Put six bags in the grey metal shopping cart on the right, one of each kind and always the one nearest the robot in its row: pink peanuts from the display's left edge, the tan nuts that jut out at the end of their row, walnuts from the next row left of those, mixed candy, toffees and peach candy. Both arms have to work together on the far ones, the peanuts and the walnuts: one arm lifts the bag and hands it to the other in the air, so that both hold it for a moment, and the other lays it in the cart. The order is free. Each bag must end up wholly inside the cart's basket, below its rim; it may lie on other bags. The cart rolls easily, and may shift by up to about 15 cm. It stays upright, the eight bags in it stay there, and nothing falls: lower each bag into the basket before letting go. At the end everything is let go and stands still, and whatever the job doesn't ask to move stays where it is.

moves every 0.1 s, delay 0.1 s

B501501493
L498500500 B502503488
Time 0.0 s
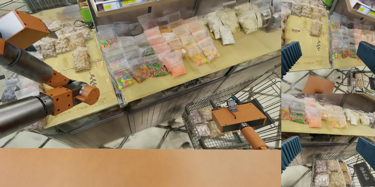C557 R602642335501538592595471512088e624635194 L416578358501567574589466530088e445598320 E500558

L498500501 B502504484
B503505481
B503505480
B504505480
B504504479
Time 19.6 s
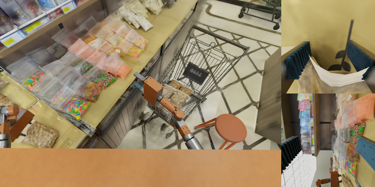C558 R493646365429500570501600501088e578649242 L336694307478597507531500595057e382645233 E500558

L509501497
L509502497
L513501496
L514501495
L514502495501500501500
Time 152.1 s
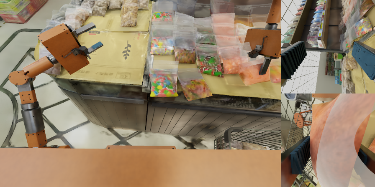C558 R628612347509587451487550586050e589512321 L459578364578490561508599506073e404645269 E500558

R586517461496493495500e537502499
R601520443493490495500e546504497
R606520427491487497500e552505494
R605519410488485499500e557506490
R593519403486482503504e558507486
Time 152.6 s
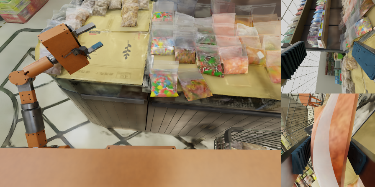C558 R678622318527579446474560575048e610514319 L459578364579490561508599506073e404645269 E500558

R578521396484481509500e559509482
R559522396484481513500e556510479
R539522401486482515500e550508477
R521522412489484517500e543507477
R507520426491488517500e535507480
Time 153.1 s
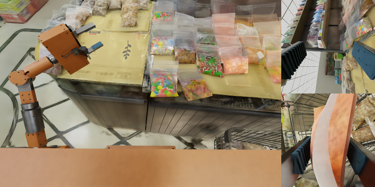C558 R713634260535570438434566537047e640518308 L459578364579490561508599506073e404645269 E500558

R500516446494491513500e525506484
R499509469497494508504e514503490
R498503488499499503500e505501496
R500501498
hold
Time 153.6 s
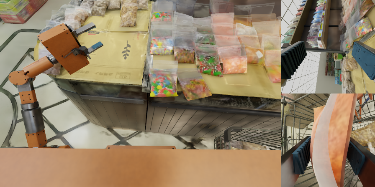C558 R713639245531571437423558526046e648520303 L459578364579490561508599506073e404645269 E500558

hold
hold
R502506502501499500500e501505501
R506524511503496501500e504517504
R511548520507493502500e508534507
R513568526510492503500e511549507
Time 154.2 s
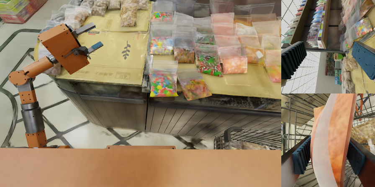C558 R715650252534575444420555525046e650529304 L459578364579490561508599506073e404645269 E500558

R511580525512491504500e513559504
R508589522514491505500e514567499
R504590516515492506500e514570492
R500584508515493507500e514567484
R499574500514494506500e514562479
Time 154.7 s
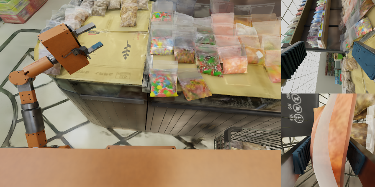C558 R719696265533591473411539525046e656559302 L459577364579490561508599506073e404645269 E500558

R499561494513496506500e511555476
R499547490511497505500e509545476
R500531491508498503500e507530480
R501518493504499502500e505518487
R501506495e502507495
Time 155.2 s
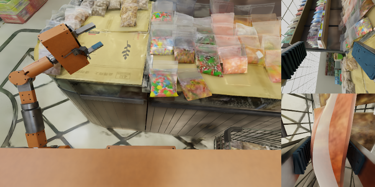C558 R718717263527596492407528526046e661580293 L459577364579490561508599506073e404645269 E500558

R500501498
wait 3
R500502500
R501504500
R500505500
R500505500
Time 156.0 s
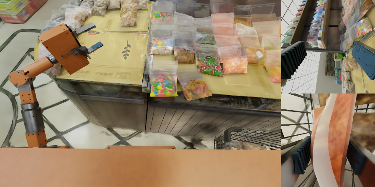C558 R718719263526596493407527526046e661582292 L459577364579490561508599506073e404645269 E500558

R500505500
R500505500
R500505500
R500505500
R500505500
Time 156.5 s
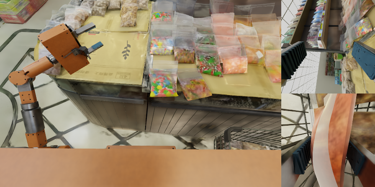C558 R718722263526596493407527526046e661585291 L459577364579490561508599506073e404645269 E500558

R499505500
R500505500
R500505500
R499505500
R500500500
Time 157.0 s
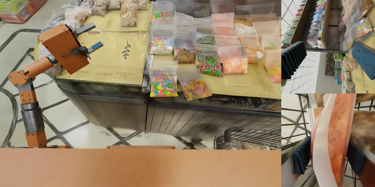C558 R719724263527596493407528526046e661587290 L459577364579490561508599506073e404645269 E500558

R500500500
hold
hold
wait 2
R500500500500500500527
R500500500500500500527
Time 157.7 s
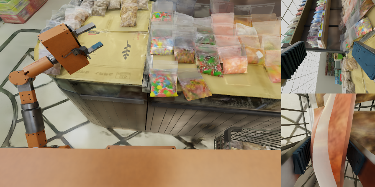C558 R719724263527596493407528526054e661587289 L459577364579490561508599506073e404645269 E500558

R500501500500500500518
R500501500500500500506
hold
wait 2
R497485501
R494469502
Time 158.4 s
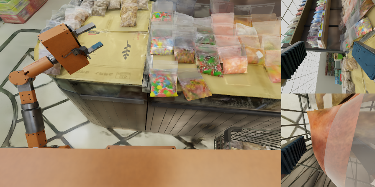C558 R718723262526596492407527526072e661585290 L459577364579490561508599506073e404645269 E500558

R493464505
R493465504
R497466503500500500516
R499468503500500500516
R500470502500500500507
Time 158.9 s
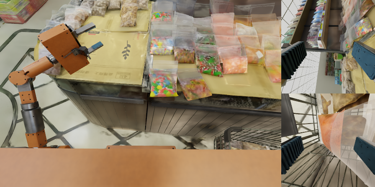C558 R716705263526596492407528526084e660570298 L459578364579490561508599506073e404645269 E500558

R500469501
R500482501
R500497502
hold
hold
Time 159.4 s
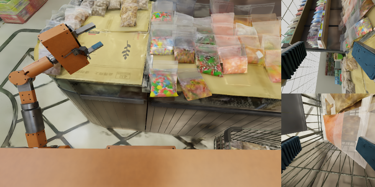C558 R716695263527596492408528526088e661559299 L459578364579490561508599506073e404645269 E500558

R497498502501498501500e500497500
R488491505503495503500e502487499
R477482510506490506500e505473496
R464473516509486509500e508461491
R451465520512484511500e510453485
R438458524517482513500e511448478
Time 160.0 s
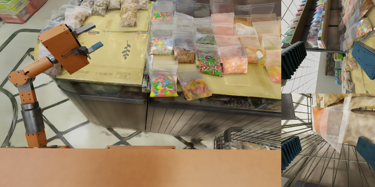C558 R703686269516599507402515510088e663547296 L459578364579490561508599506073e404645269 E500558

R426451528521481513500e512447471
R418444529524481512500e512448464
R414436532528483511500e512454459
R413430531530486511500e511461456
R421427529529488509500e510469456
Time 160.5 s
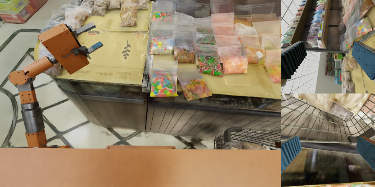C558 R660655285485585550403497476088e669521279 L459578364579490561508599506073e404645269 E500558

R433427527528492507500e508475459
R446435521525495506500e507484465
R461448514519497504500e506490473
R479471507510499502500e503495485
R493489503504500501500e501498494
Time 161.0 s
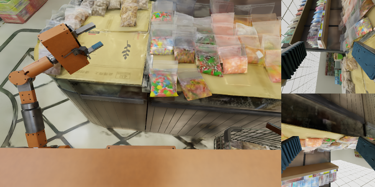C558 R630622296469554578407501463088e672510261 L459578364579490561508599506073e404645269 E500558

hold
hold
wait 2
R500500502501499499500e499500502
R500498509502497496500e497499506
R499497517504495493500e494496511
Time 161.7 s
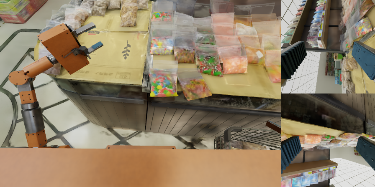C558 R629621297469552580408503462088e672510261 L459578364579490561508599506073e404645269 E500558

R498495525507492490500e492497516
R496493532509490488500e488496521
R492491540511489485500e485496526
R486490546512487483500e481496530
R478487551514486483500e478496534
